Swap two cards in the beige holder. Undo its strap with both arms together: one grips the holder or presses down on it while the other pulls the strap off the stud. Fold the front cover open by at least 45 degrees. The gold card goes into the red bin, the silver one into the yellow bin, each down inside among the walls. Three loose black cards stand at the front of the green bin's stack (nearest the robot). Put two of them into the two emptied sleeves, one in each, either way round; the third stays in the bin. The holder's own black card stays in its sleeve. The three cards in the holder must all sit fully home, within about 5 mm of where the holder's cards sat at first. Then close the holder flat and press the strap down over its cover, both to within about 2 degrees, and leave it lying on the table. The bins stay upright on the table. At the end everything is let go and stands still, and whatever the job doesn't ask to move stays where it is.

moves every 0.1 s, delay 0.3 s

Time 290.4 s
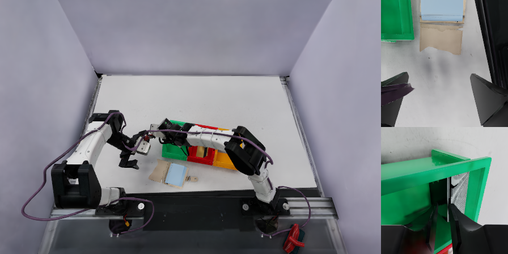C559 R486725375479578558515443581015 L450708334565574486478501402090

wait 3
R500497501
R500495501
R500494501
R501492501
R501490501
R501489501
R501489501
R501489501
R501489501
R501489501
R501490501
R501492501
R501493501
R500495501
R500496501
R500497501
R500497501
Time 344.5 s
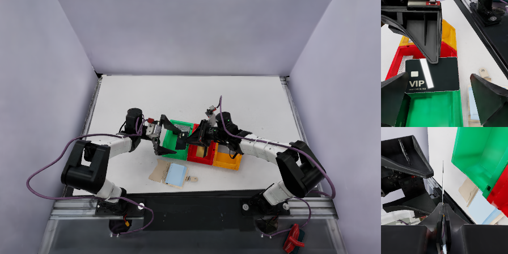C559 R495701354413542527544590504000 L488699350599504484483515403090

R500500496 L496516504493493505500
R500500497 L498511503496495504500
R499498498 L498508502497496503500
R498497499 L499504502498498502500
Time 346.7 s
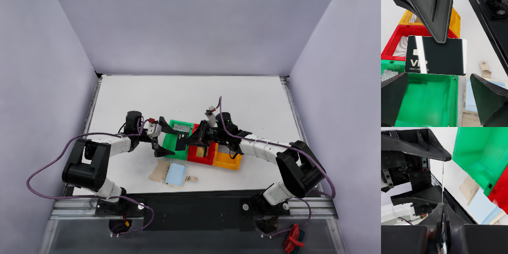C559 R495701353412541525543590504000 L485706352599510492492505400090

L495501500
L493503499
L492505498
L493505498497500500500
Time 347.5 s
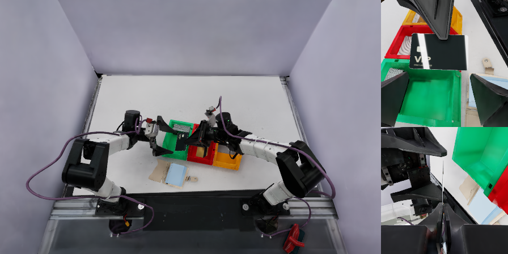C559 R495701353412541525543590504000 L483706353599510493492508401090

R501502499493494497500 L499504496496500500500
R500499498495495498500 L499504497496500500500
R501497498497496499500 L499504497496500500500
R500496498498497500500 L499505497497500500500
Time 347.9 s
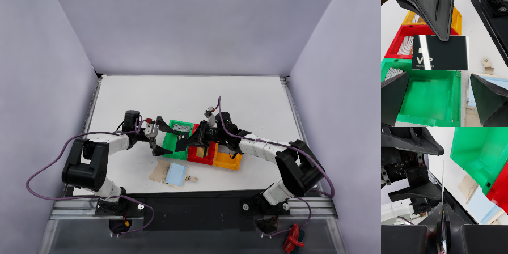C559 R495703353413544521545589502000 L483706353599509492492508401090

R499495500 L499505497
R499494501 L499504498
R499495501 L499502500
R500498500
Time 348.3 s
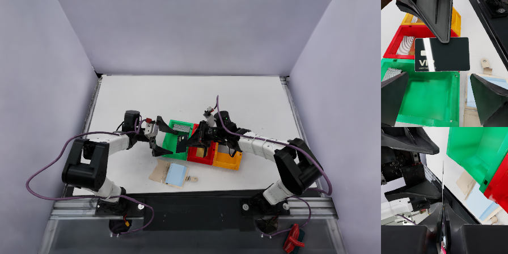C559 R495703352413545519546589501000 L483706352599509492491507401090

hold
hold
hold
hold
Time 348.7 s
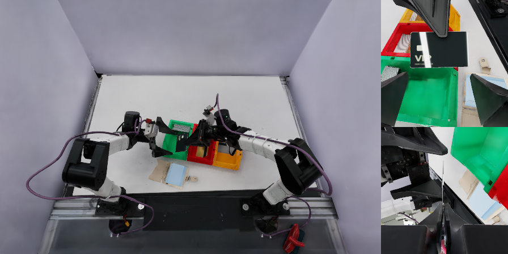C559 R495702352412545517546589502000 L482707352599509492492505400090

hold
hold
hold
hold
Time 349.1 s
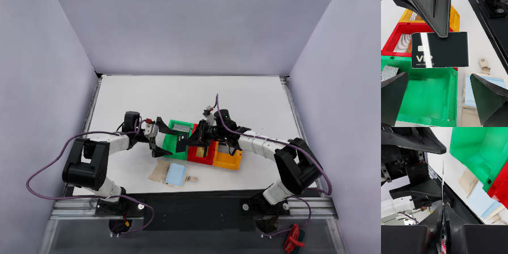C559 R495702352412545517546589501000 L482707352599509492492504400090

L502498501
L503497501
L505496500
L506496500
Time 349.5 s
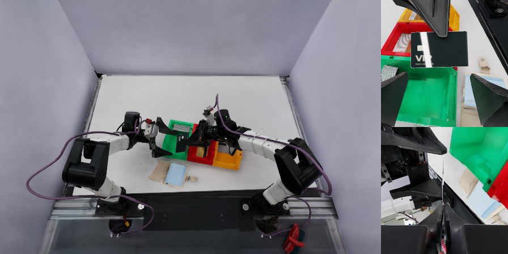C559 R495702352412545517546589501000 L482707352599509492492504400090

L507497498
L507498497
L507499496
L505499498
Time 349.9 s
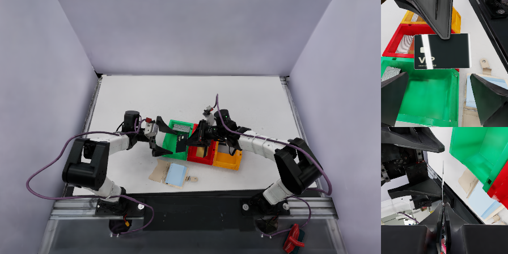C559 R495702352412545517546589501000 L483706353599508493492505400090

L504500499
L503500499
L503501498
L503501498
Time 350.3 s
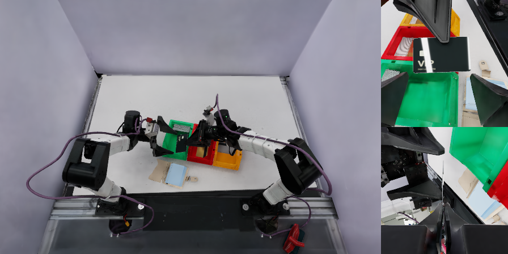C559 R495702352412545517546589501000 L484705352599508492491505401090

L502501499
hold
L500499502
hold
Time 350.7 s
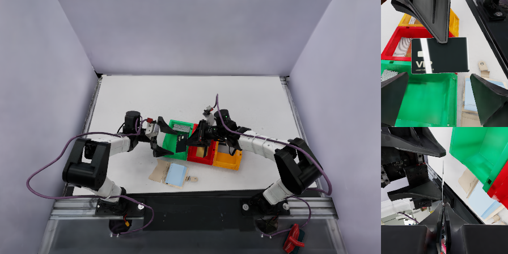C559 R495702352412545517546589501000 L484706351599508491491504401090

hold
hold
hold
hold
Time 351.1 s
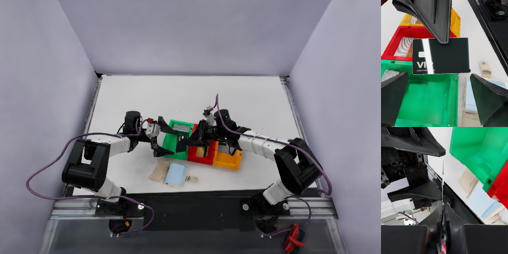C559 R495702352412545517546589501000 L484706352599509493492505400090

L500501499
L501501498
L501501497
L501501497
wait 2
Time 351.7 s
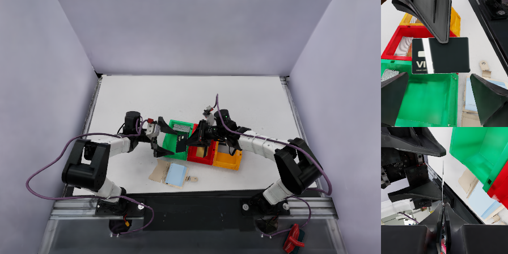C559 R495702352412545517546589501000 L484706351599509493492505400090

hold
hold
L501498501
L502498500
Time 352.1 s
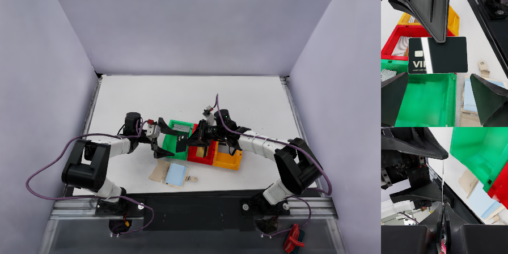C559 R495702352412545517546589501000 L485706351599509492492505400090

L503498500
L503498500
L503498501
L503498501
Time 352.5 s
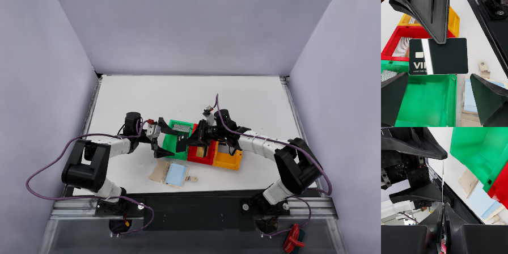C559 R495702352412545517546589501000 L485706351599509492492505400090

L502499501
hold
hold
hold
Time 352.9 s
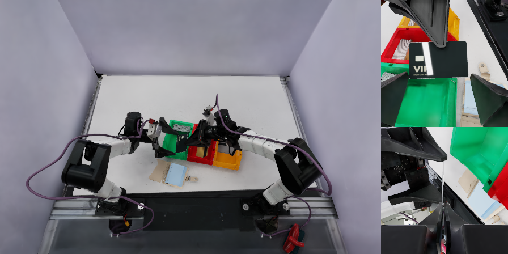C559 R495702352412545517546589501000 L486705351599509492492505401090

hold
L501500500
L502499500
L503499499
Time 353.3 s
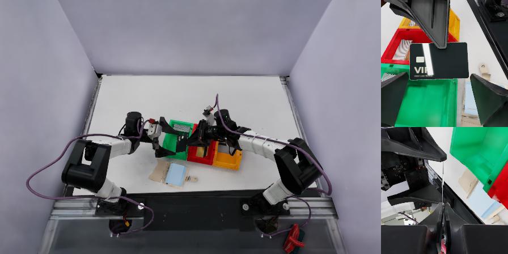C559 R495702352412545517546589501000 L486705351599509492492505400090

L503498499
L503498500
L503497500
L503497501
L502498501
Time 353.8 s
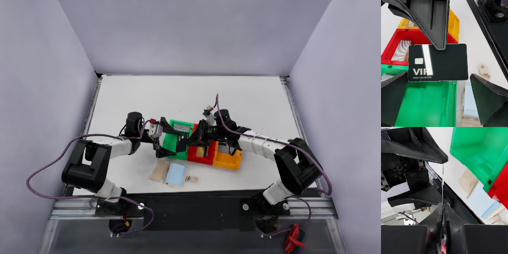C559 R495702352412545517546589502000 L487705351599509492492505400090

hold
hold
hold
hold
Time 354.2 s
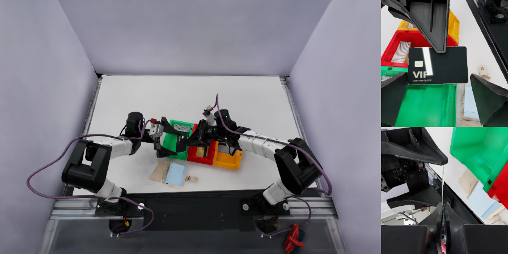C559 R495702352412545517546589501000 L488704351599509492492505400090

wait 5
L500500500500500500495
L500500500500500500495
L500500500500500500492
L500500499500500500494
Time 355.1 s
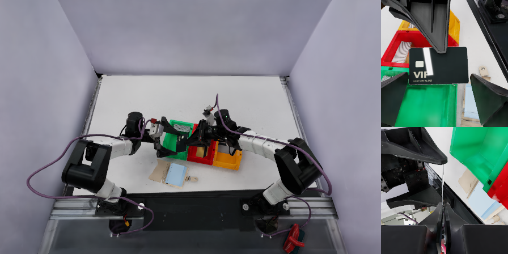C559 R495702352412545517546589501000 L488704351599509493492505400089

L500500499500500500495
L500500499500500500495
L500500499499500500506
hold
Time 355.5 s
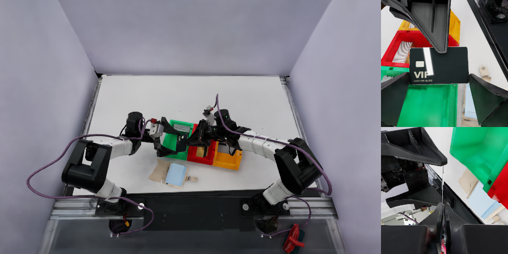C559 R495702352412545517546589502000 L488704351599509493492505400085

hold
hold
R500500500500500500529
R500500500500500500529
R500500500500500500523
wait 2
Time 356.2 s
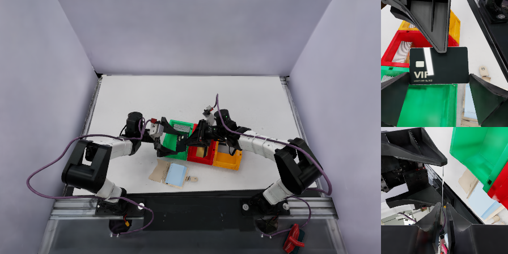C559 R495702352412545517546589501017 L488704351599509493493505400085

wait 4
R506497499
R512494498
R518492495
R521490489
R517494482505495499500 L497500498501501502500
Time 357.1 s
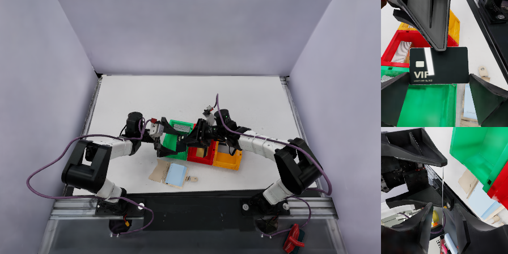C559 R495702353412545517546589501029 L488704351599509493492504400085

R512501478509491497500 L495501496501501503500
R507507477515488495500 L493501495501502504500
R504510476519487494500 L493499497501502505500
R503511476522486494500 L490501495501502507500
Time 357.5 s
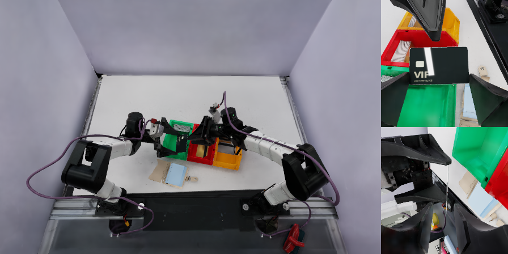C559 R500698353412543522545589506029 L487705349599510492492504400085

R500510475524486493500 L485503491500502510500
R499509477526486494505 L481505488500502512500
R499509480527487494505 L479507486499502513500
R499509481527487494505 L478509482499502514500
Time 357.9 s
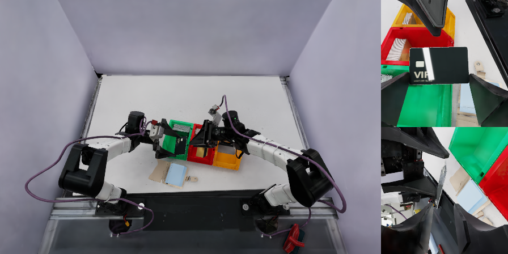C559 R502700348412543521548584526029 L486705348598515489488506401085

R499508483528488494500 L477510479498503515500
R498507483529488495500 L476508480499503516500
R499507484529488495500 L476505481500503516500
R499507485529488495500 L476505483500503516500
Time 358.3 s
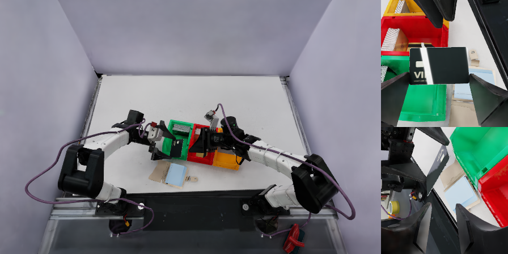C559 R501702343412544520547572550035 L481707344595527487486505401085

R498507486529488495500 L477505483500504515500
R498507486529488495505 L478506485500504515500
R498508486529488495505 L479506486499503515500
R498507488529488495505 L481507487499502512500
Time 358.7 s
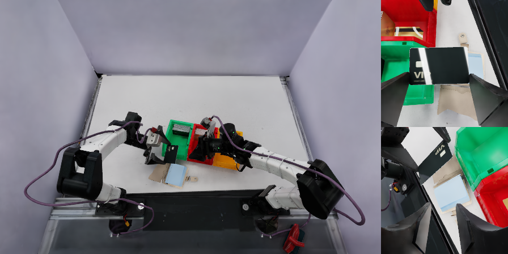C559 R501704339412543521544557569035 L476709340591539485482504402085

R497507489529488496500 L483508490500502509500
R496507490529489496500 L485510491499501507500
R496508490530489496500 L485513490498501506500
R496507491527490496500 L487517488497500505500
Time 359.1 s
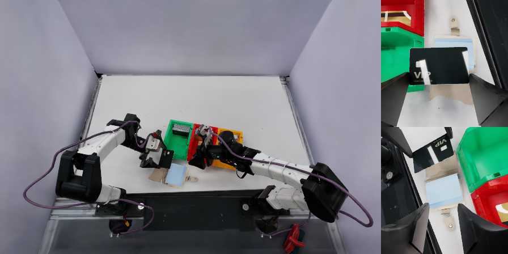C559 R500706334412542521536533587041 L471711336585550483478503402085

R496506493525491497500 L489518488497500504500
R492510493518494499500 L490519490497500502500
R490515491512496500500 L492518495
R486522491507498500500 L492519498
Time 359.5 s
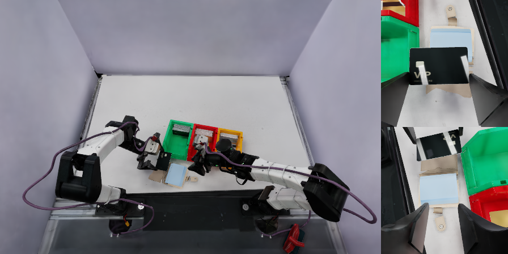C559 R499710330411541521527510596041 L468716333582554482477501403085

R484525493505499500500 L493522497
R483524496504500501500 L494523497
R483521497504500502500 L494522498
R487512499503500503500 L495516500
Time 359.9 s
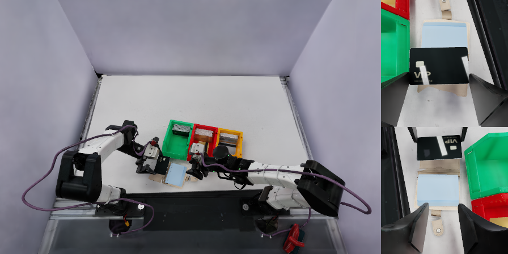C559 R496714328411541521524502597041 L466720332582554482477501403085

R487509498503500503500 L495513500
R489507497502500503500 L496511500
R489510496 L496511498
R491510495 L496510498
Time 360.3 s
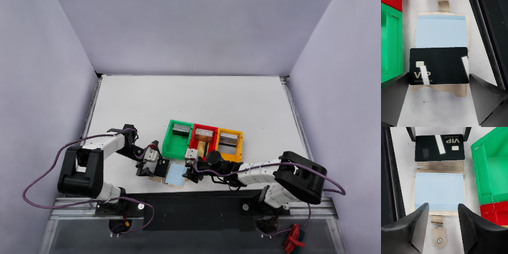C559 R492722327412541521524500597041 L466725331582554481477501403085

R492508496 L496509498
R492506496 L496509498
R492506495 L496509497
R492507495 L495510496497499501500
